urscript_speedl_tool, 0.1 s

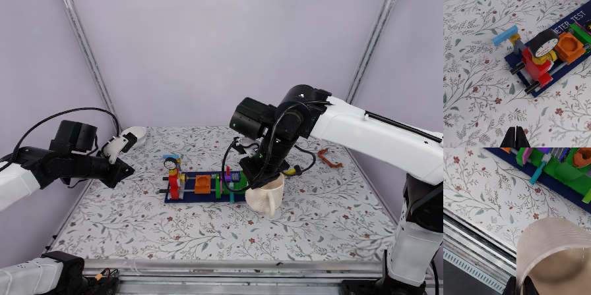R 74 416 350, -21 97 15, 84 10 54, 5. L -283 459 442, 37 72 58, 81 5 -59, 0. Camera 660, -1 64 77, 100 2 0

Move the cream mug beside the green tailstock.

speedl(in_tool([-0.072, -0.088, 0.094, 0.08, -0.02, -0.13]), a=5) # right
rq_move(255) # right
speedl(in_tool([0.005, -0.043, -0.023, 0.07, -0.03, -0.07]), a=5) # left
rq_move(255) # left
